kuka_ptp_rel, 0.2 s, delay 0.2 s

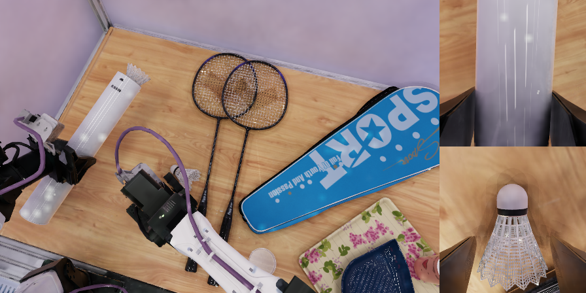R joints 65 132 105 -40 1 4, 214 154 25, 19 35 -92, 87 -49 0, 75. L joints 38 67 34 -14 47 36, 283 392 113, 82 -27 -50, -30 -95 2, 64. Camera 145 6 745, 36 10 -93, 28 -96 0

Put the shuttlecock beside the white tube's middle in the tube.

R: GRIP(60.6)
L: GRIP(57.5)
